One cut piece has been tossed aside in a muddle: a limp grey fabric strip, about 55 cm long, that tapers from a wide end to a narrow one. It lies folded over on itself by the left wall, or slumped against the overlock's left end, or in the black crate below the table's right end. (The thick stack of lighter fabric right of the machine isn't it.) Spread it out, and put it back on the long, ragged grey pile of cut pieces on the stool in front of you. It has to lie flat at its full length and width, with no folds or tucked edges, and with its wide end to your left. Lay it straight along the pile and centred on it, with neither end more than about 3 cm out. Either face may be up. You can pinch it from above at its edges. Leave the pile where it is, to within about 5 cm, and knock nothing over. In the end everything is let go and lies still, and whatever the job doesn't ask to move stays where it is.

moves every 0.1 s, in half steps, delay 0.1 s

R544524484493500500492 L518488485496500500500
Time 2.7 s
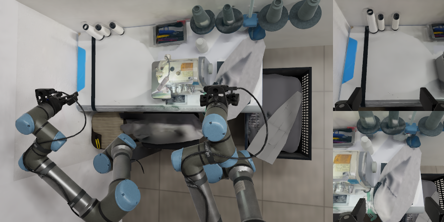C574 R481769273502588547600498498088 L300767283502586551600501494087

R589548467487502502492 L538476471490500501500
R623566454483502501485 L551464461486500501500
R620564455483502501492 L550464462486500501500
R620564455481500500485 L550464462487498499500
R620564455480502502492 L550466462488498500500
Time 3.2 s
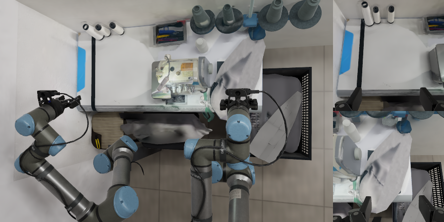C574 R508783263502594535600499497069 L311760274501591541600501495087

R613568455480502502485 L551466461488500500500
R608572459483502501492 L548466461486500501500
R599578463483500501485 L550464462486500501500
R593584464483502501492 L550464462486498501500
R582592467483502501489 L550466462488500500500
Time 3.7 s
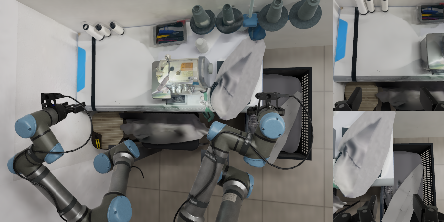C574 R529799255501597522600500497050 L321753266501595533600501495087

R578596470486500501500 L550466462487500499500
R570604472487500499493 L550466462487500499500
R565608473488500500500 L551464461486500501500
R554614476488500500493 L550466462487500502500
R550616478487500502500 L550464462487500502500
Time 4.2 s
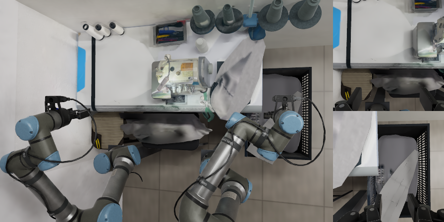C574 R545822249500599512600500496042 L333745257501597522600500495087

R544620480486500501493 L550466462487498499500
R544620480486500501500 L549464460486498501500
R542620481486500501493 L550466462486498501500
R543620482487500499500 L550464462487500502500
R526576487491500499500 L532478477491500499500
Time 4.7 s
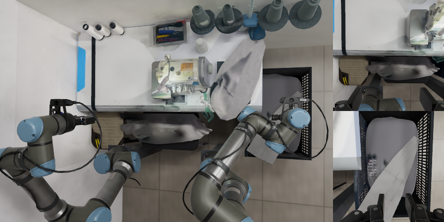C574 R555852244500600500600500496032 L345737248500599511600500496087

R513534494 L513490489
hold
hold
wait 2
R481516473493480508500
R462532443485458517500
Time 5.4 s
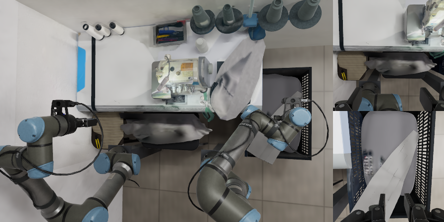C574 R556854243499600499600501498032 L346736247500599510600500496087

R447546420480444523500
R449546421480444523500
R447546420478444522500
R447546420478444522500
R449548421478444522500
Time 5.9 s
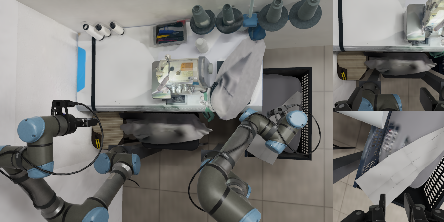C574 R543865223486596477587523543032 L346736247501599510600500496087

R453550423480444523500
R456554425480442523500
R458556426480444523500
R462562431484454516500
R466564436487468511500
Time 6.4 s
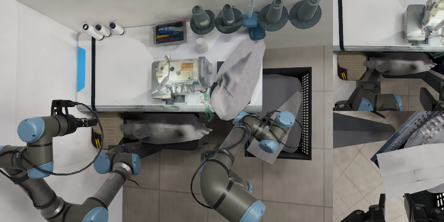C574 R534877208484589458560543568032 L346736247501599510600500496087

R470572440494484506500
R474574443496494502500
R477580445
R481582449
R489554468
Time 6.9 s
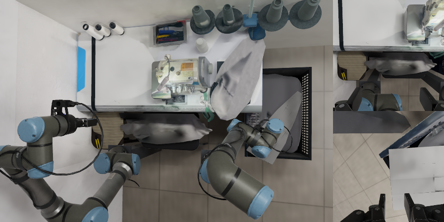C574 R528895195486588454554546570032 L346736247501599510600500496087

R495522485
hold
hold
R501520487504500509500
R501540475508500518500
R499552469509502524500
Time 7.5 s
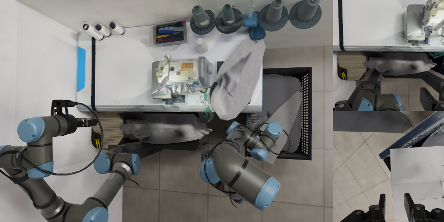C574 R528900192481588456552547571032 L346736247501599510600500496087

R497550473508502521500
R494542478505500512500
R493538480
R494520490
R499510495
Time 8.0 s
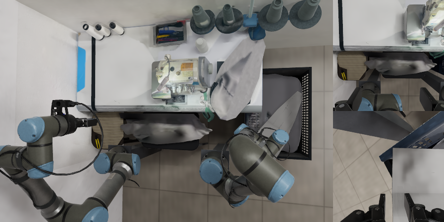C574 R527909187473587459548549573032 L346736247501599510600500496087

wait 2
R499502497
hold
R499504497
R499506497
R499506497
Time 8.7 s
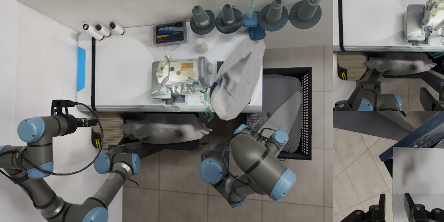C574 R527910187473587459548549573032 L346736247501599510600500496087

R498506496
R498504496
R498506496
R499504497
R499504497
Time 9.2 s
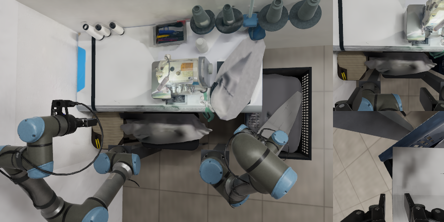C574 R526911186473587459548549573032 L346736247501599510600500496087

R499504497
R498504496
R498506496
R499506495
R500506496
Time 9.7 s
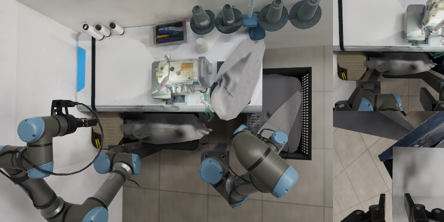C574 R526912186473587459548549573032 L346736247501599510600500496087

R499504497
R499504497
R498504499
R498504496
R498504496
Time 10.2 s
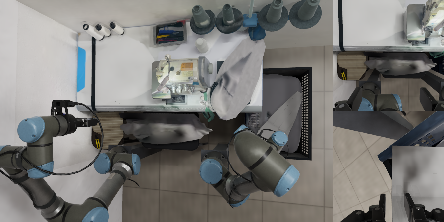C574 R526913185473587459548549573032 L346736247501599510600500496087

R498504496
R498506496
R498506496
R498506496
R499504497
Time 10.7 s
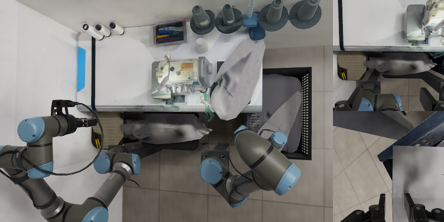C574 R526914185473587459548549573032 L346736247501599510600500496087

R498504496
R498504496
R498506496
R498506496
R498506496
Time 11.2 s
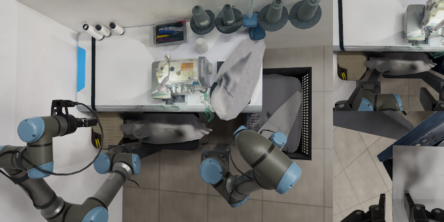C574 R526915184473587459548549573032 L346736247501599510600500496087

R498504496
R498504496
R498504496
R498506496
R498506496
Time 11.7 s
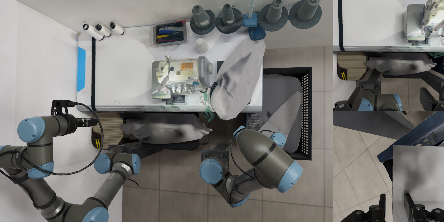C574 R525916184473587459548549573032 L346736247501599510600500496087

R498506496
R498504496
R498504496
R498506496
R498506496
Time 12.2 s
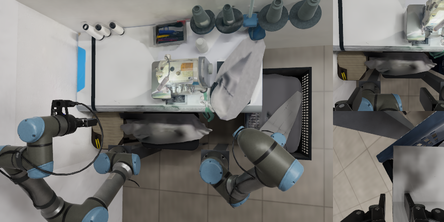C574 R525917183473587459548549573032 L346736247501599510600500496087

R500500500
R500500500
hold
hold
R500500500500500500468
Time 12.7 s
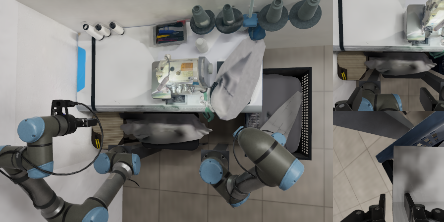C574 R525917183473587459548549573032 L346736247501599510600500496087

R500500500500500500468
R498500499500500500468
R498500496500500500483
R498500496500500500490
R499500497500500500491
